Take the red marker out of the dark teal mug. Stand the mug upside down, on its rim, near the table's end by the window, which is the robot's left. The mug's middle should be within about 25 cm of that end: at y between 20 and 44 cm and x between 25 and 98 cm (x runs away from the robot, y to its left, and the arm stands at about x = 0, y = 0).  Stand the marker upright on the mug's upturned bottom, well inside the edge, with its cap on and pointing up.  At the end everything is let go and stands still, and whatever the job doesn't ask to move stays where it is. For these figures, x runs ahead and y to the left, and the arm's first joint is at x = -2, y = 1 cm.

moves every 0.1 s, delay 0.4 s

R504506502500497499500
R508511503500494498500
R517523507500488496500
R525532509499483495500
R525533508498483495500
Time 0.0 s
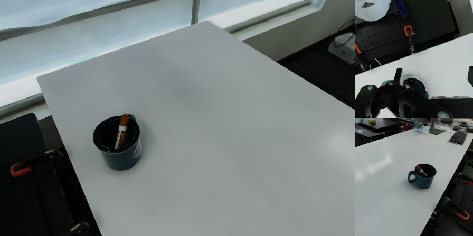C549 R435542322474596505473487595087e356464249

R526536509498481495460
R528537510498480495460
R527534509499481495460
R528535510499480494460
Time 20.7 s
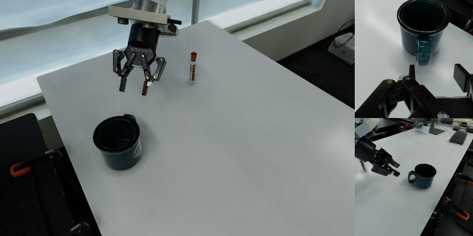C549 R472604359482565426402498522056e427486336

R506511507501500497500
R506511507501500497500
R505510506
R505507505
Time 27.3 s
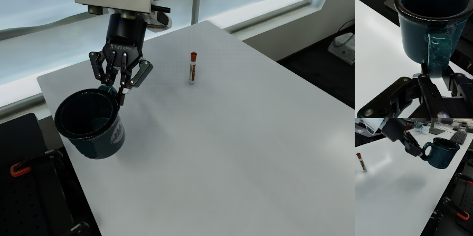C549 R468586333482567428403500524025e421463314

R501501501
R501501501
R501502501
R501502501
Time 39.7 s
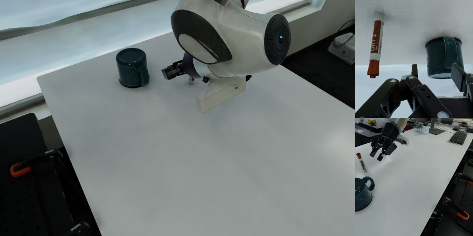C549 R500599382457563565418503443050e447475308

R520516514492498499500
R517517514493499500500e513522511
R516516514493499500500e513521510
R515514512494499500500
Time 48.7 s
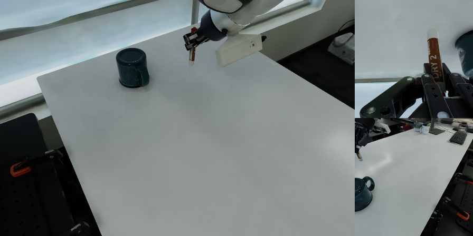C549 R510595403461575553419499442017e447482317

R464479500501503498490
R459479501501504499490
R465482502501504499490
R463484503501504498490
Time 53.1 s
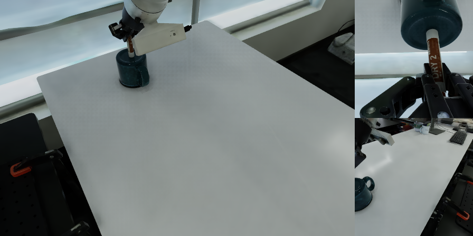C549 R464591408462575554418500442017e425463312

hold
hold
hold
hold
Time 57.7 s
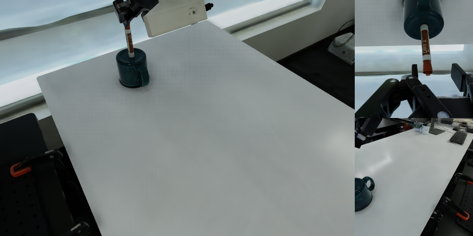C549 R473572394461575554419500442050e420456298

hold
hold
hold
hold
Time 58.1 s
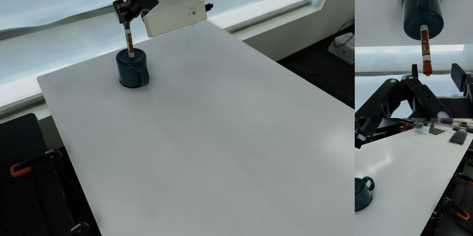C549 R473572394461575554419500442050e421456298

done
